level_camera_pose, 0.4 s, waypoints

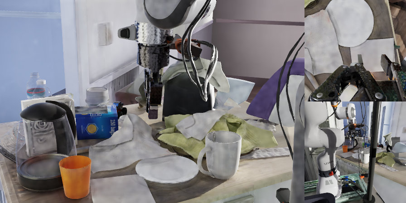R -1 294 900, -2 100 4, 13 4 -99, 38. Camera 492, 0 29 96, 100 0 0
R500573475498600504513504401038

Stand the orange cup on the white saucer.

R461578457499599511509511401038
